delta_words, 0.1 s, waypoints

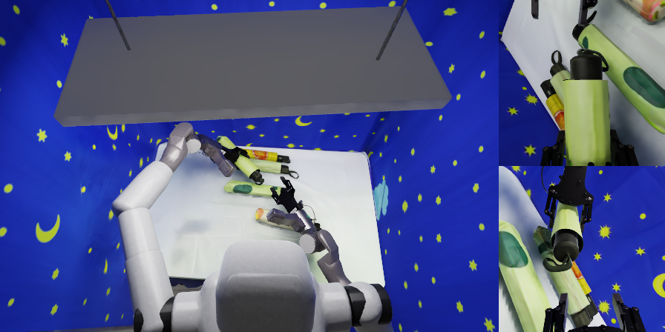R 107 1011 459, -43 13 89, 55 -75 38, 57. L -34 1015 565, 67 74 3, -62 58 -53, 55. Camera 1142, -1 88 47, 100 1 0

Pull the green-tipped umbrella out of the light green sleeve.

R left 12 down 2 near 13 tipaway 6 cw 3 tipright 16 close 1 L right 2 up 4 away 1 tipaway 0 close 14
